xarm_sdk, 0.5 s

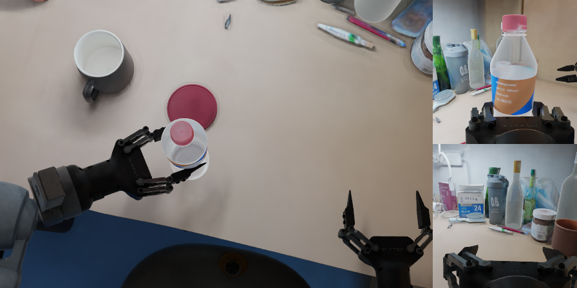R 301 -205 129, 95 15 -27, 16 -99 1, 103. L 312 102 167, 52 -82 -26, -84 -54 2, 59. Camera 163 39 1080, 17 3 -98, 17 -99 0
right.set_servo_cartesian([301.1, -204.6, 129.3, 177.8, -74.2, 11.5])
right.set_gripper_position(850)
left.set_servo_cartesian([311.9, 101.8, 167.5, 176.4, -74.8, -53.9])
left.set_gripper_position(488)

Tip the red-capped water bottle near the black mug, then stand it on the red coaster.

left.set_servo_cartesian([397.1, 171.0, 169.8, 122.3, -60.4, 20.2])
left.set_gripper_position(370)
